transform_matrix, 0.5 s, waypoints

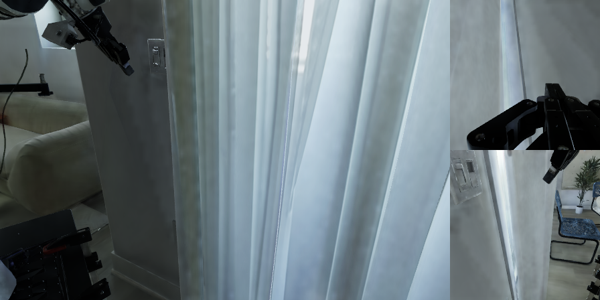R 411 215 405, 52 18 -83, -16 98 11, 0. Camera 180 -580 500, 52 76 -39, 82 -57 -1
matrix: -0.839 -0.157 0.522 0.411 -0.074 0.981 0.177 0.215 -0.540 0.110 -0.835 0.405; gripper: 0.000

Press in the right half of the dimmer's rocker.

matrix: -0.539 -0.416 0.732 0.482 -0.207 0.908 0.363 0.298 -0.816 0.045 -0.576 0.433
